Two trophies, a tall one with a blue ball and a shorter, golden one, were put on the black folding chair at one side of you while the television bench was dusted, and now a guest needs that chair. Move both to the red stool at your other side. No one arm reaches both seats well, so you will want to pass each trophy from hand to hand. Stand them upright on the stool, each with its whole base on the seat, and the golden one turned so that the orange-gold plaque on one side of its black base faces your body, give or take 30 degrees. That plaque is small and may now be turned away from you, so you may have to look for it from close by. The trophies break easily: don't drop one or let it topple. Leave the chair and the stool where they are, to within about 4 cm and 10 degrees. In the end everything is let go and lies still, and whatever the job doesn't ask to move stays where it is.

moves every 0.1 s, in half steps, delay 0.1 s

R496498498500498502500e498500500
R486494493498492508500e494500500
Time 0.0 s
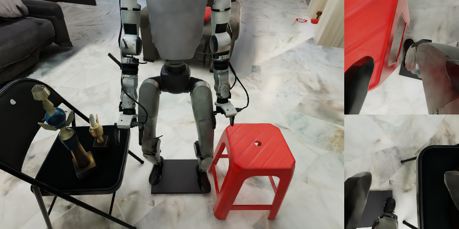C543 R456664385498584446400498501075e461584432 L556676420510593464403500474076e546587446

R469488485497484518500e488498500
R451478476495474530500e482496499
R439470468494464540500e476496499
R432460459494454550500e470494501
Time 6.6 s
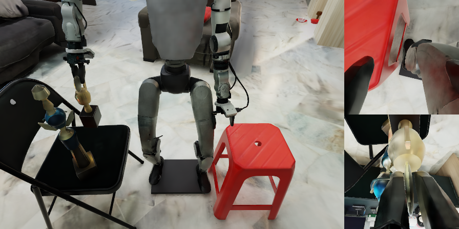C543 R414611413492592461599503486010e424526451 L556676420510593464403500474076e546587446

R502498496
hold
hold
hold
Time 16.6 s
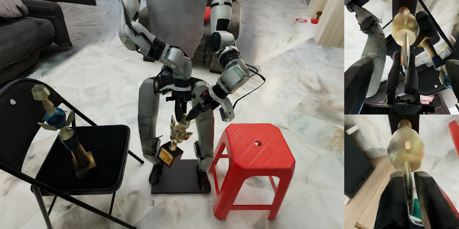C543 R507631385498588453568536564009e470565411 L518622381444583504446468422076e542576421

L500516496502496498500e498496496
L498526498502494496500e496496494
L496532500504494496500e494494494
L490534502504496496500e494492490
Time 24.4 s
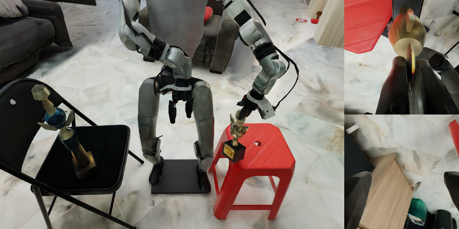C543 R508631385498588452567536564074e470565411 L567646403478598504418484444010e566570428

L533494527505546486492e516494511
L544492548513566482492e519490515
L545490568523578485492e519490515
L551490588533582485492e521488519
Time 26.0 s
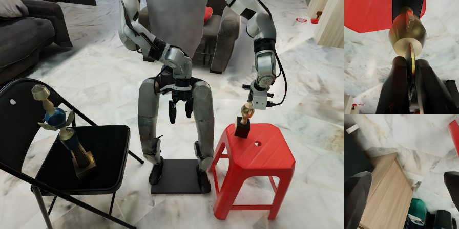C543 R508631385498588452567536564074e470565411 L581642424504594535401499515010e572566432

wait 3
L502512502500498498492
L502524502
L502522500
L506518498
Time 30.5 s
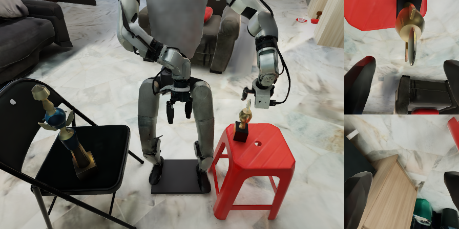C543 R506632386498589455576531558074e467567412 L581638421505593536401501513072e573564431

R437494463495568466500e435528531
R410488452489580468500e426528541
R378480447483588471500e422524551
R344472448475594477500e418516559
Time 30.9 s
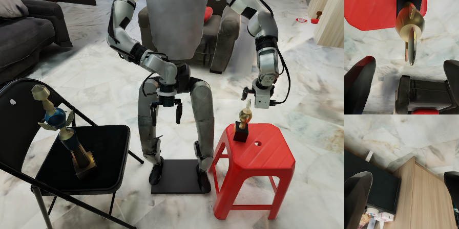C543 R491634381494590456597516519074e455572419 L581639421505593536401501513072e573564431

R318460455469594485500e419508565
R291446466464594497500e421498569
R283426479460590504500e429488569
R276410495455584514500e433476569
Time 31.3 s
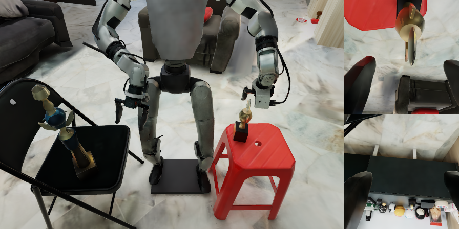C543 R452628377467582453589510455074e439573433 L581639421505593536401501513072e573564431

R287396510455574520500e441470566
R311386517455562524500e450464558
R341382520459550524500e458462548
R373390517463538523500e468464539
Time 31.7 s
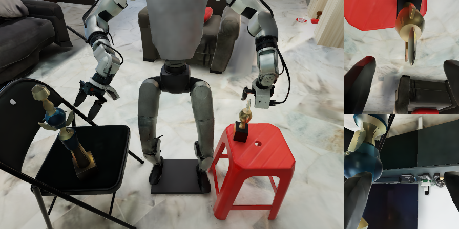C543 R421615380441567456565508425074e431569442 L581639421505593536401501513072e573564431

R409408514471528519500e477472527
R444436508479516513500e487482518
R470460501488508510500e492488508
R484478499494502506500
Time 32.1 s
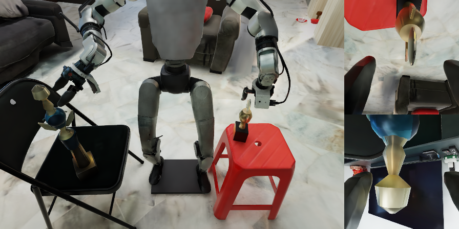C543 R407603383429556457552501415074e427565447 L581639421505593536401501513072e573564431

R490486500
R494490498
R494492500
R494492500
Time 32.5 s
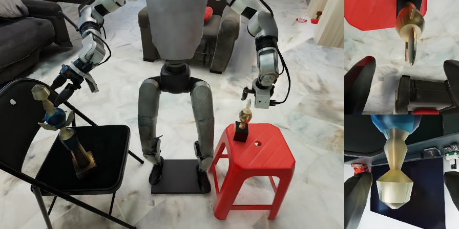C543 R406602383428554457552501414074e427565447 L581639421505593536401501513072e573564431

R496494500
R496494500
R496496500
hold
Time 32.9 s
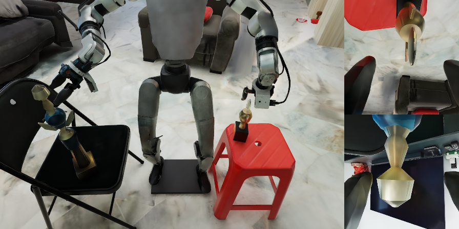C543 R406601383427553457552501414074e426564448 L581639421505593536401501513072e573564431

hold
hold
hold
R480514493500500500487
R461526486498500500487
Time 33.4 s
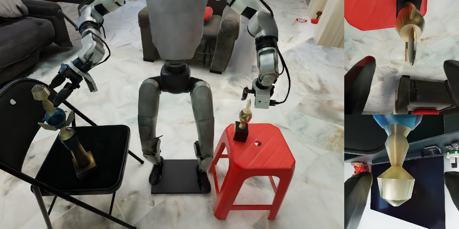C543 R405601382427553456552501414070e427565447 L581639421505593536401501513072e573564431

R445538484498502500492
R443542486
R462532492500500500460
R482520499502500500460
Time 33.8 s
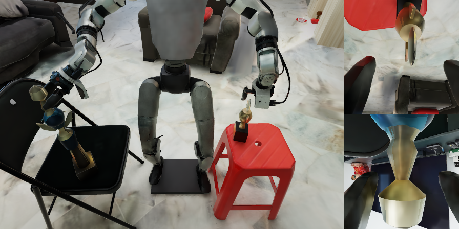C543 R395606380426552457550499414049e427566446 L581639421505593536401501513072e573564431

R502510498502498500460
R506510498502498498460
R506510500502498498460
R506474500
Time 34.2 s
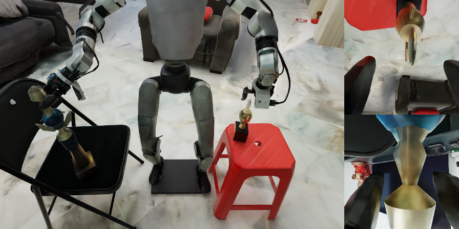C543 R394606380426551456551499414049e427565445 L581639421505593536401501513072e573564431

R506438500
R504404498
R498380490492502500490
R500376488490502500490
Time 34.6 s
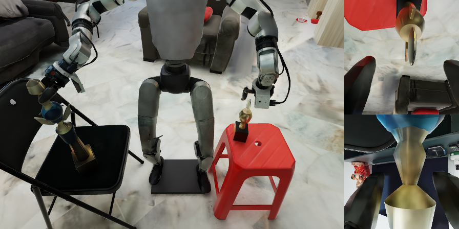C543 R395598381427554458552503414049e425560447 L581639421505593536401501513072e573564431

R502380492494500500490
R500382496
R498380494494502500490
R500416492492502498490
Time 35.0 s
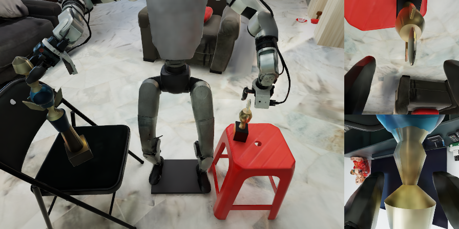C543 R395580380427553457552503415049e421550447 L581639421505593536401501513072e573564431

R500454494492502498490
R500476494494500500490
R496476494494502504490
R496476496494502504490
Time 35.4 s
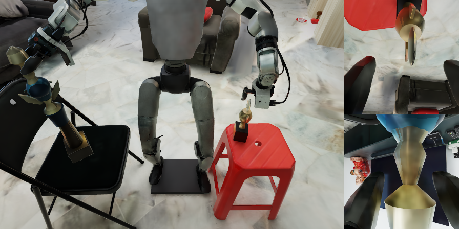C543 R396575380428555457552501415049e421546447 L581639421505593536401501513072e573564431

R496478496494502502490
R496484496
R498486496
R498492498
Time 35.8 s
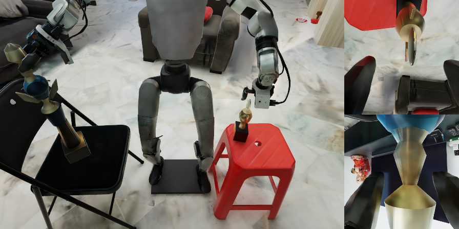C543 R395572379427553457551500414049e421545447 L581639422505593536401501513072e573564431

R498496500
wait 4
R510506492500494500490e500504500
R541524476502476496490e502518494
R590548450506452492490e507538486
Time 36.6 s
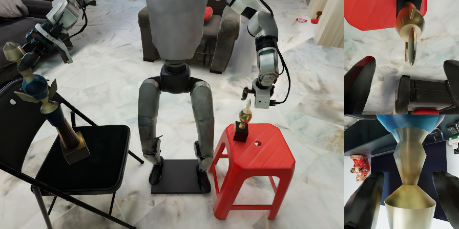C543 R396572378428553455552499415049e421546446 L581639422505593536401501513072e573564431

R655572428510424488490e513556474
R717576419510400488490e522568461
R771568431506382490490e532570451
R810552456502368494490e544568442
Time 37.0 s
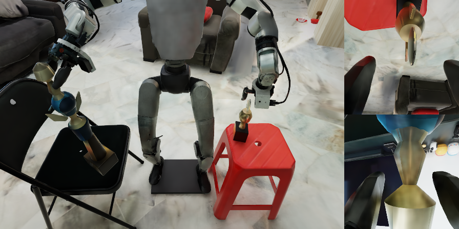C543 R429583364466559427588494454049e424556440 L581639422505593536401501513072e573564431

R717530487500408498490e532544461
R720514513498408502490e538538457
R737500539492400506490e550536446
R782488565488380504490e565538435
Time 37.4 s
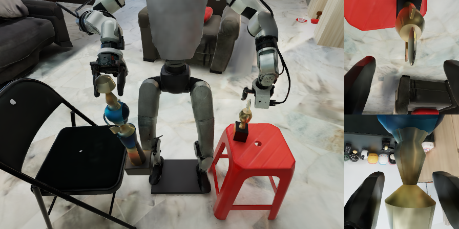C543 R463585362505558418600494502049e430563433 L581639422505593536401501513072e573564431

R757480590488384502490e564528443
R683488589488412512490e554518454
R609498568490444512490e535510471
R560500542496468506490e519506487
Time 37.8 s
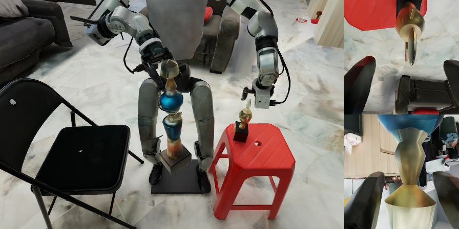C543 R501581373550552431582498558049e439567424 L581639422505593536401501513072e573564431

R533500525498484500490
R523498517500490498490
R523496515500492496490
R523496517500492494490
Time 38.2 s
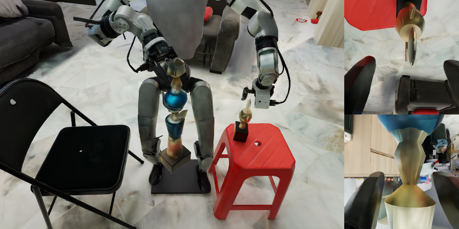C543 R504581375553553434577501563049e441568423 L581639422505593536401501513072e573564431

R523496515500492494490
R520496513500494496490
R512498506
R504500504
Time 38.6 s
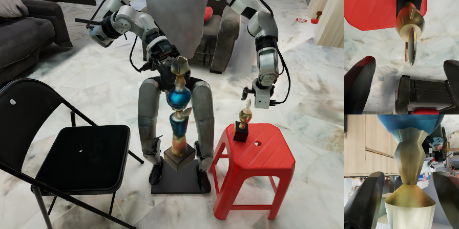C543 R507581377557552436575499566049e442568423 L581639422505593536401501513072e573564431

hold
hold
hold
hold
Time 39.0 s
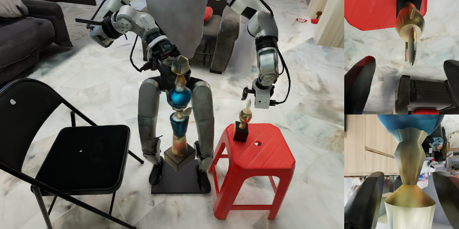C543 R507581377556552436575500566049e442568422 L581639421505593536401501514072e573565431

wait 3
L496504496498502502500e500500500
L481510481490504510500e500502502
L455516462479508523500e500506506
L428518439467512535500e500510510
L403514416456516546500e500512512
L384500397446520554500e497514514
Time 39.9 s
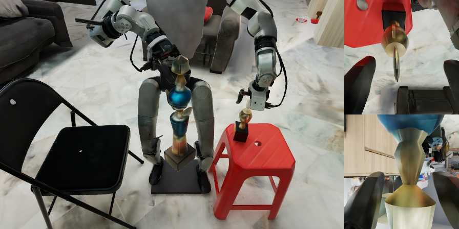C543 R507581377556552436575500566049e442568422 L573641416493597524402489518072e573565433

L368480385438524560500e497514516
L363454382431526563500e499514520
L359422380423530567500e499514520
L362392388419532567500e499514524
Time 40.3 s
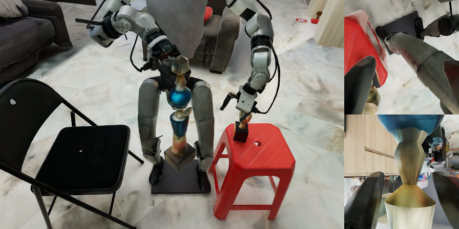C543 R507581377556552436575500566049e442568422 L549637397456589490416463541072e573568437

L372366403415534565500e499514524
L389346420414534559500e499514524
L408336442414534551500e499512526
L425336461418534543500e497512524
